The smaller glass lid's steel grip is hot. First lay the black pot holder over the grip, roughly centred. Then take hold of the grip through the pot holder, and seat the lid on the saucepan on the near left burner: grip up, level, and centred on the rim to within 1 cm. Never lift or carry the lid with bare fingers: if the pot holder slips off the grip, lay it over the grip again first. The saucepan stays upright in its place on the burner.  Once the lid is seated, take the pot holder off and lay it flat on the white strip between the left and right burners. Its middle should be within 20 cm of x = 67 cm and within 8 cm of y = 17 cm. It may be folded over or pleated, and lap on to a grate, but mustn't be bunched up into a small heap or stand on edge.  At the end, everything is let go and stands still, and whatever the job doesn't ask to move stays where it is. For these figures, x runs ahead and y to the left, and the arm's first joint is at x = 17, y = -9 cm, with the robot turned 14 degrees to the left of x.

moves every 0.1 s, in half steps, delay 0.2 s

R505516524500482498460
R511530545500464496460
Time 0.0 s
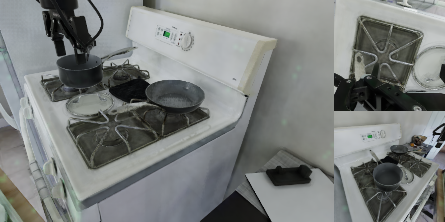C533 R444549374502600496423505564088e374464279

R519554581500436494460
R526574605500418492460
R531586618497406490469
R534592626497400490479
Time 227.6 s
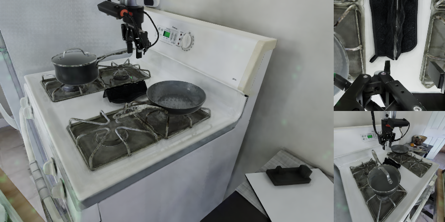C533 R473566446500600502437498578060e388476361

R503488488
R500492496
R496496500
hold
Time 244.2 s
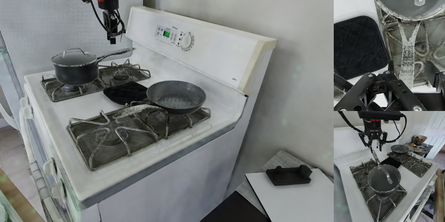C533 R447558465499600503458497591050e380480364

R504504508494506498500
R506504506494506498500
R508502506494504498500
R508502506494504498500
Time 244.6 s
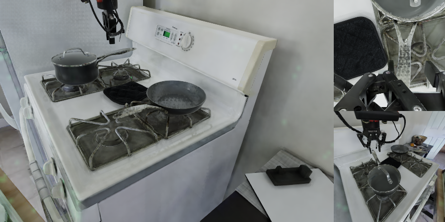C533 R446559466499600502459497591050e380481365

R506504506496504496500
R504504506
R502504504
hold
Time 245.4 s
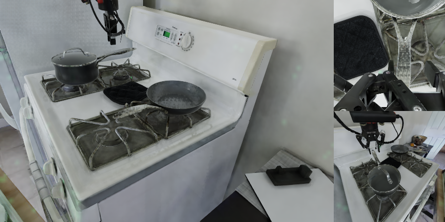C533 R447560467501600499461501592050e379484367

R498494496
R496496496
R496498498
R494498498
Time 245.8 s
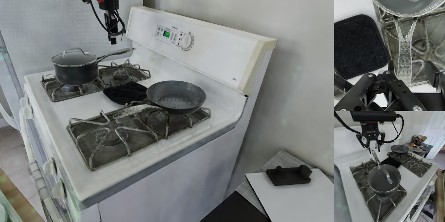C533 R448559467501600500461501592050e379483367

R494498498
R494498498
R496498498
R498500496
R500500496
R500502496
R500502496
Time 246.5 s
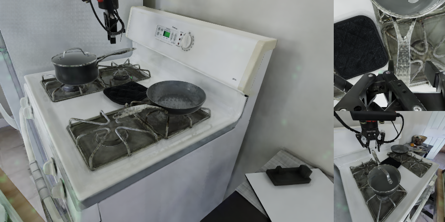C533 R447559467500600500461500592050e379483367

R500502496
hold
hold
hold
hold
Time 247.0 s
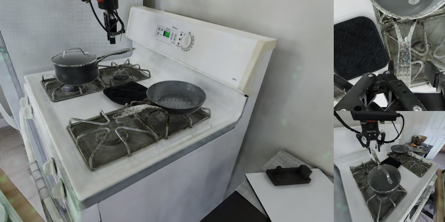C533 R447559466500600500461500592050e379483366

hold
R502518500
R502536498
R500548498
R500552504
R500550508
R503546512502498498490
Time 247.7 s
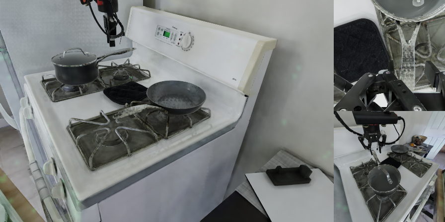C533 R446563464499600499461501592050e379483366

R505540512502498498490
R507536514502498498492
R507536516
R509536515
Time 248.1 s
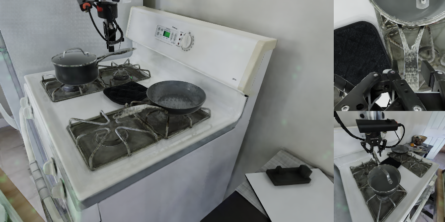C533 R446567464499600499461501592040e378484366

R509536515
R509530515
R511524515502498498492
R511520515502498498492
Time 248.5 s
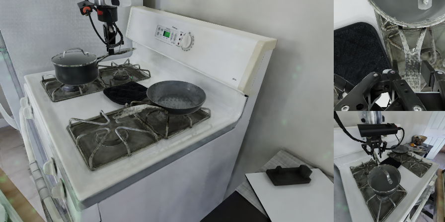C533 R445570464499600499461501592040e377484367

R511518517502498498494
R511516517
R511516517
R511516515
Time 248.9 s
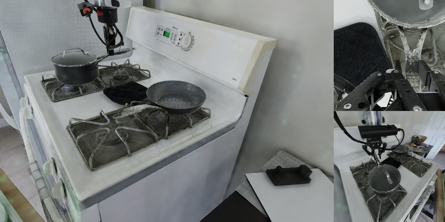C533 R445570464498600499461500592032e377485367

R509510512
R505504510
R500498508
R498494504
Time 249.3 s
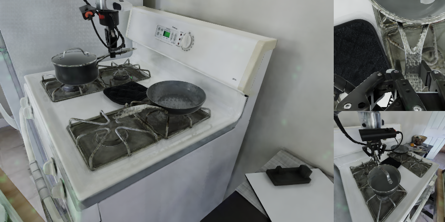C533 R447573465499600499461500592032e378486369

R498494502500500500468
R498496498500500500468
R500498496500502500471
R500498496500502500481
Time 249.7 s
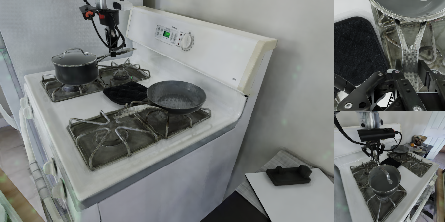C533 R447573466500600500460500592020e378487369

R500498496500502500481
R500498496500502500481
R500498496
R500498496
R500498496
R500498496
R500498496
R500498496
R500498496
R498498496
R498498496
R498498496
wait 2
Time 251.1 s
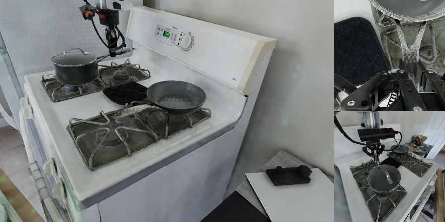C533 R447573466500600500461500592020e377487369

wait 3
R500498502500496500490
R500498502500494500490
R500498504500492500490
R502498504500490500490
R502498506500486500490
R504498508500484500490
